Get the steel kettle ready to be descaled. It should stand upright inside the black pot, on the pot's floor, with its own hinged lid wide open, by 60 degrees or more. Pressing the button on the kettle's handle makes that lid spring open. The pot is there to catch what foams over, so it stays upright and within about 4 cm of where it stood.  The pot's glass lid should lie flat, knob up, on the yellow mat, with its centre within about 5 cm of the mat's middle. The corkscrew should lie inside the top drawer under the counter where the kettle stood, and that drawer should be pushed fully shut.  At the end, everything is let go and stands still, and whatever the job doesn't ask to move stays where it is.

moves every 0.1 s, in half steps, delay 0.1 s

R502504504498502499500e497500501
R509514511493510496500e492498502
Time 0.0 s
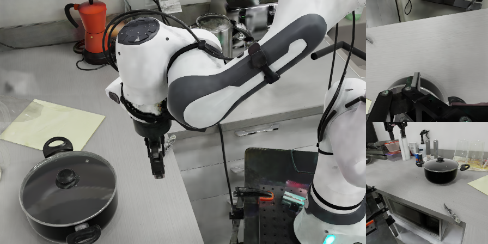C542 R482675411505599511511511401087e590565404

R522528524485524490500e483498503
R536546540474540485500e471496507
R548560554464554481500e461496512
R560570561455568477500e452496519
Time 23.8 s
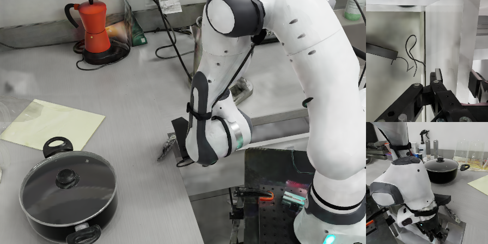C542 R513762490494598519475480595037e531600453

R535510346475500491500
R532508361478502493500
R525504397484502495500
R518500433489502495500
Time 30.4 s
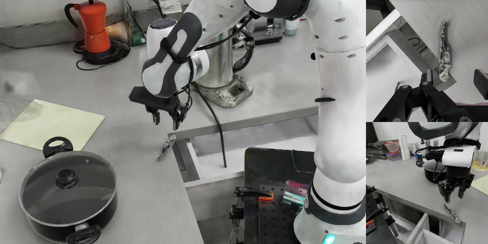C542 R484727493500600500409500542048e541581436

R498608499500492500500
R493602500497492501500
R489590502497494501500
R486574507
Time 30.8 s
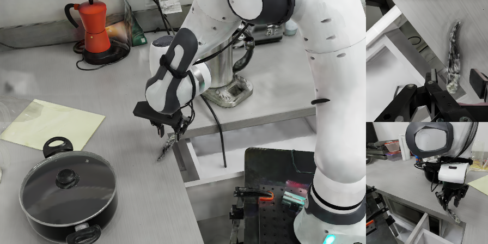C542 R485738492502600501408501540048e536585438

R481566511
R480550513
R481538511497498505500
R481526511497498505500
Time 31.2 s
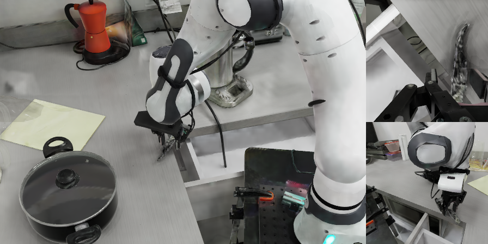C542 R485744492502600502408501539048e533588440

R482520510497498505500
R483518508497498505460
R483518508495498504460
R487518508496498502460
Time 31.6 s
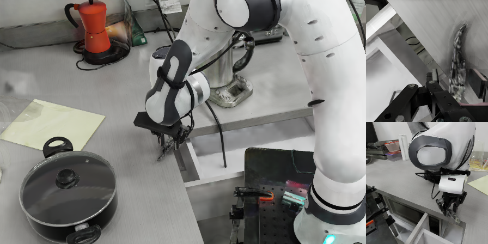C542 R484745492501600501408500539035e533589441

R493514507497500501465
R496510502498500499475
R499502497498500499480
R502502494498500499480
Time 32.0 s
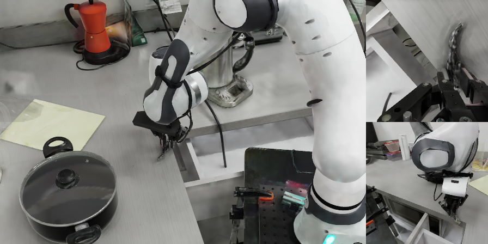C542 R483746494500600501408499538020e532591443

R502502494498500499480
R503502495
R503502495
R504502493
R504502493
R504502493
R504502493
R504502493
R503502495
R503502495
R503502495
R503502495
R503502495
R503502495
R503502495
R503502495
R503502495
R503502495
R503474495
R506446494
R524416499500512500490
R540388505502522501490
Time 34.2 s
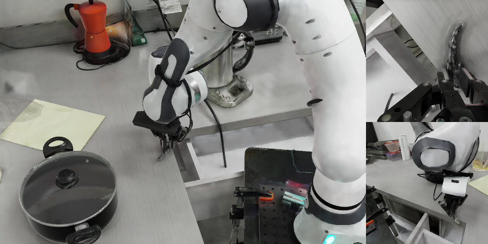C542 R483744493501600498408501539020e534589442

R584390515503546502490
R623402517504566501490
R652438517504580501490
R664470513504586501490
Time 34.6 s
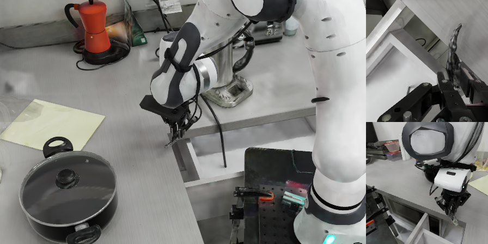C542 R497734496502600498421502561020e541582439

R653496512505582503490
R639512515507578504490
R607512516508564503490e518492505
R580508517508552503490e511496502
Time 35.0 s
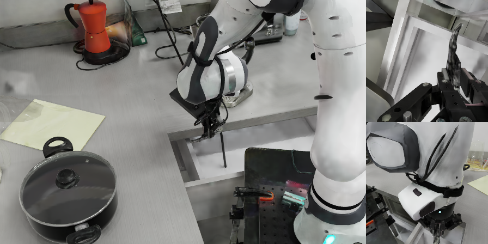C542 R520738497501600496449504586020e546580440

R542498516509532501490
R516492515511518502490
R504488515511510502490
R500486514509508501490
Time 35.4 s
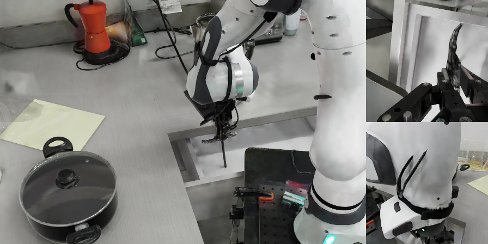C542 R525739497501600496459504591020e547580441

R498486513509506501490
R497486515509506501490
R499486512507504500490
R501488506
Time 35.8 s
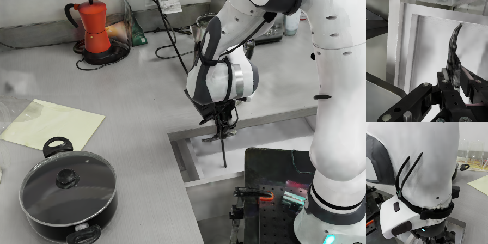C542 R525739499500600499461501592020e546580441

R502490501
R501492498
R501492498
R501492498
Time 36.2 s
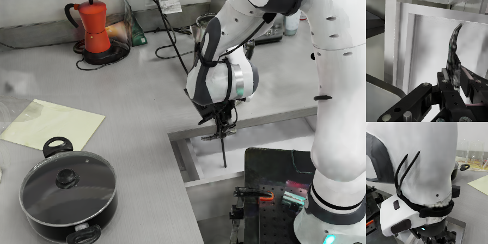C542 R525738499501600500462500592020e546579440

R501494498
hold
hold
hold
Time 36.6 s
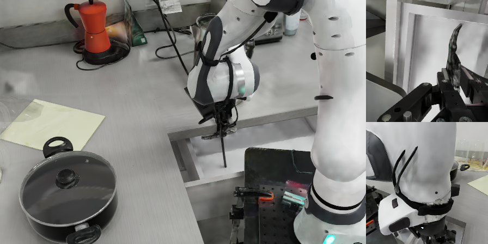C542 R525737499500600500461500592020e547579439

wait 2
R500530500
R500558500
R499596502
R500628507
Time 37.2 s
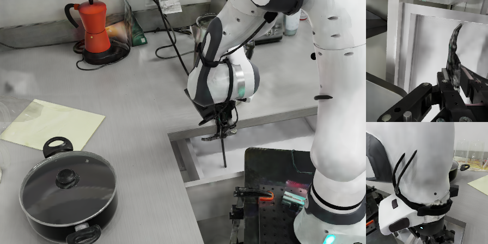C542 R525742497501600500462500592020e545583444

R499648512
R496656517
R493648517
R491640518
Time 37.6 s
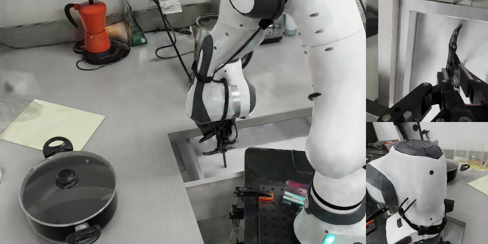C542 R526759497502600500462501592020e540594454

R491630518
R489626517
R490622515
R490622512
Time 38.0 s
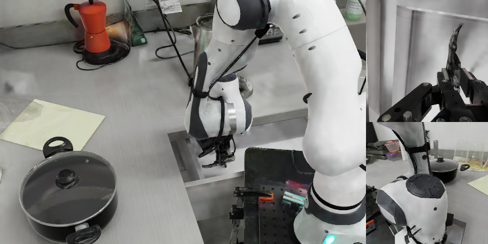C542 R526772498502600500461501592020e537605462

R491610511
R492600509
R492586509
R493578507
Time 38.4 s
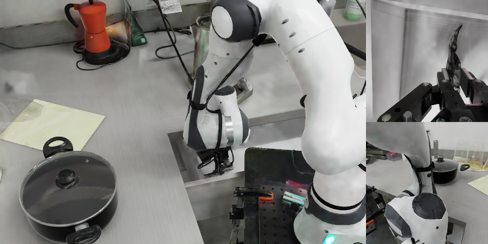C542 R526784499502600500462501592020e535616467

R491560506
R493546503
R494534501
R494528501
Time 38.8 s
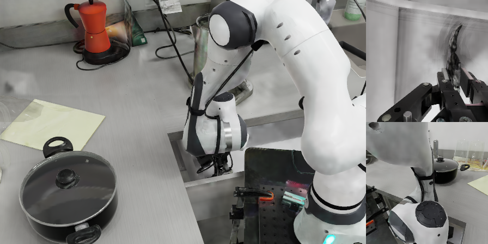C542 R525787500502600500462501592020e535620469

R496524499499500504514
R496524499499500504514
R498524499499500504514
R501520498501500503507
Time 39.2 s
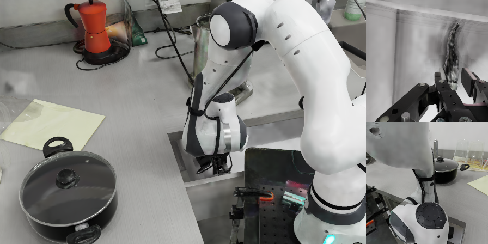C542 R525789500501600500461500592034e536622470

R501512498
R498506499
hold
R496496499
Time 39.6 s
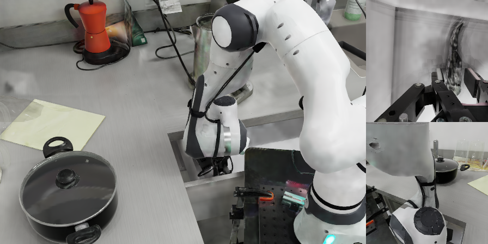C542 R525791500500600500462500592034e537624472

R498494499
R501494498
R503494499
R503494499
R501494498
R501494498
R501494498
R503494499
R503494499
R504494498
R506496499
R507496497
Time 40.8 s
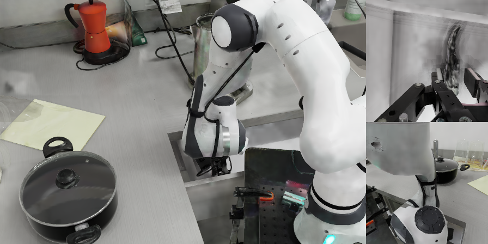C542 R524791500500600501461499592034e537624471

R504498498
R502498497
hold
hold
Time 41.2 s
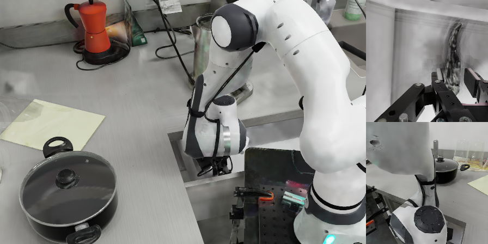C542 R525790500500600501461500592034e537623471

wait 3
R501482496
R502464489
R502444487
R501430484
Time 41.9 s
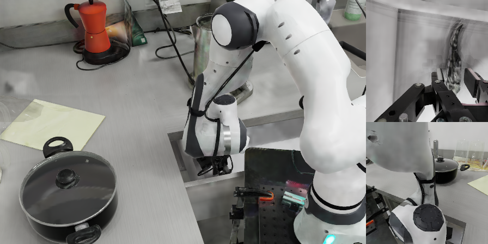C542 R525788499500600501461499592034e537620470

R499420487
R501414488
R499410490
R499408490
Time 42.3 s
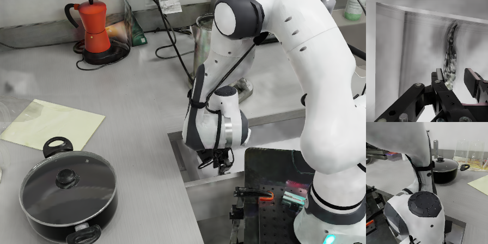C542 R525777499500600502461498592034e538610466

R496390488
R494374487
R484364470496504499500
R473358451497506501500
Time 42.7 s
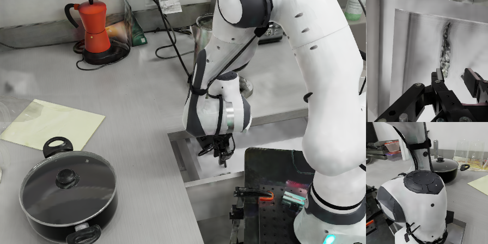C542 R524762499501600501461499592034e538597456

R452378409497510501466
R439402371499514502466
R444442341501514503469
R456474327505512503479e485462406
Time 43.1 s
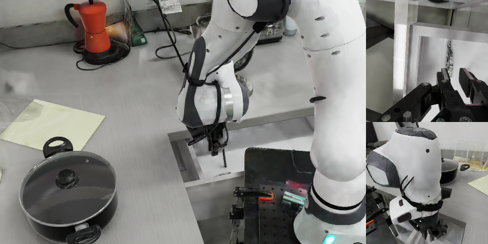C542 R515746480500600501466499594006e538584438

R474512346509510504489e473498458
R486540369512506503500
R495572420511500502500
R500600464507500500500
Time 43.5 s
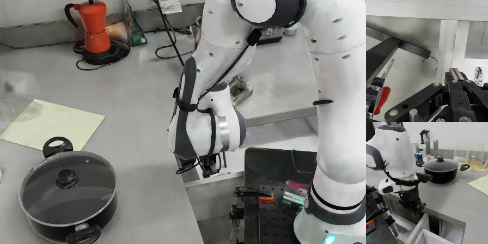C542 R512748459498600506469494595000e535584434

R501610498
R492612512
R478586515
R471560512
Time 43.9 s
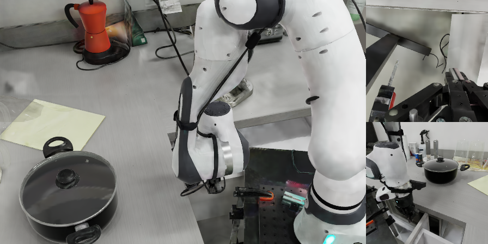C542 R516760458501600507470493595000e530594444

R467536510498498506500
R467522507498498506500
R467514507500496507500
R471514507498496506500
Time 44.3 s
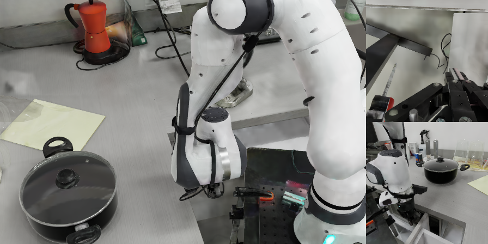C542 R515763458501600507471493595000e528599448

R478514507498498506500
R489512505
R497510505e499510509
R500506500
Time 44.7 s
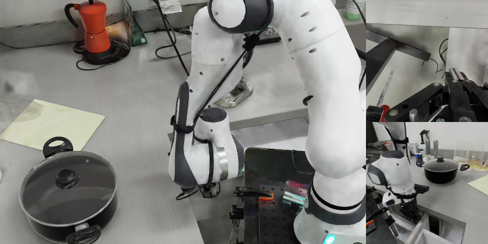C542 R512764459498600506470493595000e529600451

hold
R501496498
R503494499
R503494499
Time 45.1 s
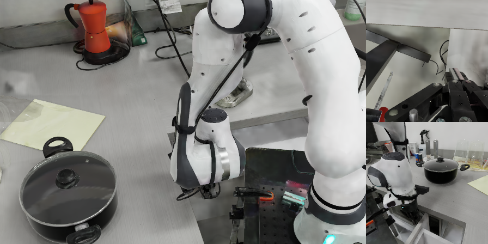C542 R512765459497600506470494595000e529601451

R503494499
R502494497
R502494497
R501494498
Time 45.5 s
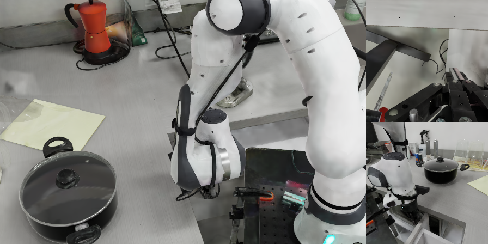C542 R512765459498600507470493595000e528601451

R503494499
R504494501
R503494499
R503494499
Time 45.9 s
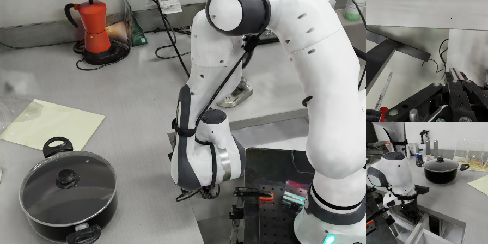C542 R512765459498600507470493595000e528601450

hold
hold
hold
hold
